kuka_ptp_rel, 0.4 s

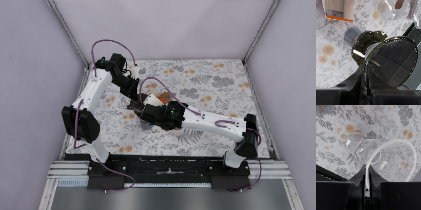R joints 71 96 94 -70 36 18, 188 -15 227, 62 5 -78, 59 -68 43, 5. L joints -14 100 98 -75 34 24, 303 147 221, 4 -59 -81, -67 -62 41, 4. Camera -162 6 947, 50 4 -86, 1 -100 -4

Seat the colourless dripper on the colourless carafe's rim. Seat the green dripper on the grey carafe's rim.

R: PTP_REL {A1 -0.04, A2 -0.14, A3 -0.34, A4 0.40, A5 0.08, A6 -0.04}
R: GRIP(0.0)
L: PTP_REL {A1 0.00, A2 -0.02, A3 -0.02, A4 -0.06, A5 -0.01, A6 -0.02}
L: GRIP(0.0)
